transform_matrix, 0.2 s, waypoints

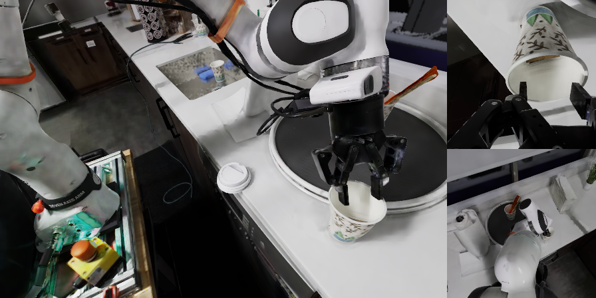R 532 -369 129, -15 -48 -87, 95 -32 2, 52. Camera 282 -495 476, 19 71 -68, 91 -39 -16
matrix: 0.285 0.947 -0.146 0.532 0.817 -0.320 -0.480 -0.369 -0.501 0.017 -0.865 0.129; gripper: 0.052

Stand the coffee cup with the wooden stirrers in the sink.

matrix: 0.229 0.965 -0.124 0.558 0.852 -0.261 -0.455 -0.349 -0.472 -0.002 -0.882 0.167
